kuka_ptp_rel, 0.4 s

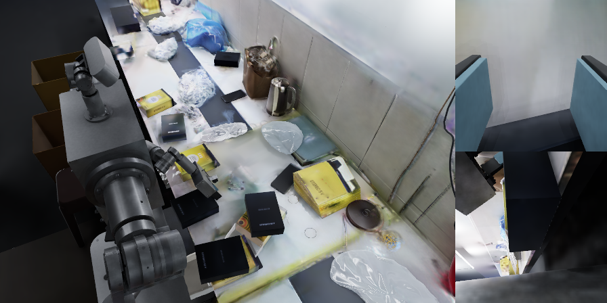R joints 76 -71 -3 63 -119 -67 43, 71 -106 42, 75 64 -16, -12 -11 -99, 81. L joints -82 -107 162 -93 31 79 -67, 313 12 47, 45 -31 -84, -9 -95 30, 40. Camera 57 -671 1106, 28 61 -74, 91 -42 -1

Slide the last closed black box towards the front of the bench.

R: GRIP(82.0)
L: PTP_REL {A1 4.33, A2 -2.97, A3 0.06, A4 0.28, A5 3.36, A6 0.28, A7 3.14}
